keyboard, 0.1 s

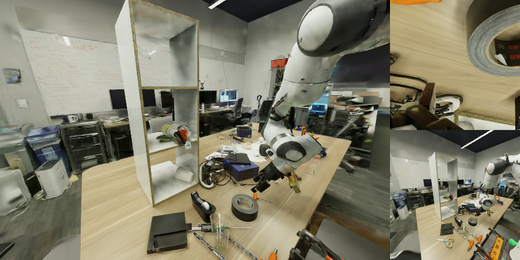R 296 479 599, -48 83 29, -49 2 -87, 80. Camera 601, 0 28 96, 100 1 0

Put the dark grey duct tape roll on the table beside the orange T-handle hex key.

-
